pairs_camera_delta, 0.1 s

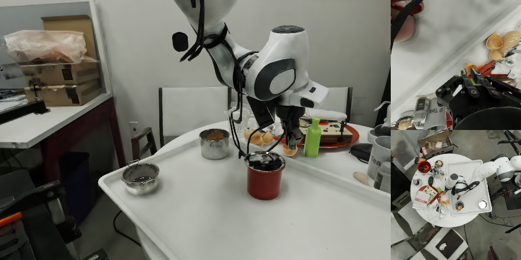R 283 40 761, 25 76 61, -6 -61 79, 19. Camera 403, -6 -92 -39

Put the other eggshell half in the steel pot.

position x=+9 y=+12 z=+9 rotation rx=+0.6 ry=+0.3 rz=-0.3 grip=-1
